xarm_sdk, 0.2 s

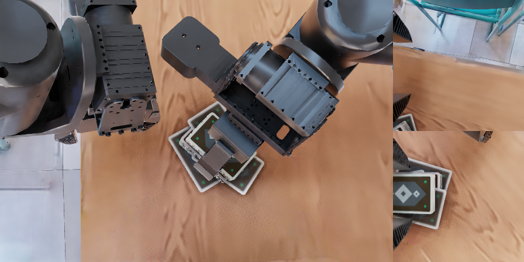R 315 16 31, 0 0 -100, 73 -69 0, 67. L 333 174 56, 0 0 -100, 17 -98 0, 71. Camera 150 194 696, 26 -20 -94, -6 -98 19
right.set_servo_cartesian([314.7, 15.6, 30.8, -180.0, 0.1, 46.5])
right.set_gripper_position(608)
left.set_servo_cartesian([332.6, 174.3, 55.8, -180.0, 0.1, 10.0])
left.set_gripper_position(640)

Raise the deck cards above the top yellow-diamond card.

right.set_servo_cartesian([315.0, 16.4, 29.8, -179.8, -0.3, 46.5])
right.set_gripper_position(421)
left.set_servo_cartesian([332.6, 174.3, 55.8, -179.9, 0.1, 10.0])
left.set_gripper_position(641)
